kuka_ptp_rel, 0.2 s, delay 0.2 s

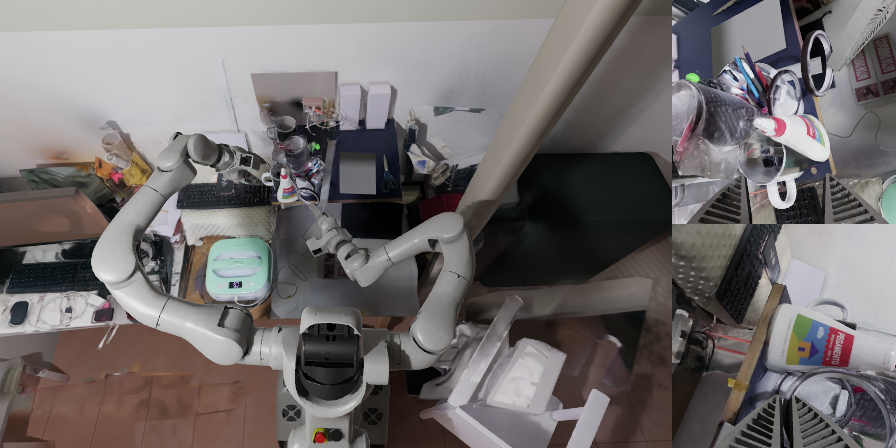R joints 46 -28 -124 -139 31 -73 -36, 558 94 410, 82 48 -32, 17 32 93, 6. L joints -98 68 140 -100 -34 9 -62, 593 261 567, 41 -34 -85, -87 12 -47, 58. Camera -183 -16 1597, 49 1 -87, 3 -100 0

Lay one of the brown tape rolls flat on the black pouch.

R: PTP_REL {A1 -0.02, A2 -0.17, A3 0.10, A4 -0.89, A5 0.89, A6 -0.64, A7 -0.96}
R: GRIP(0.0)
L: GRIP(59.8)
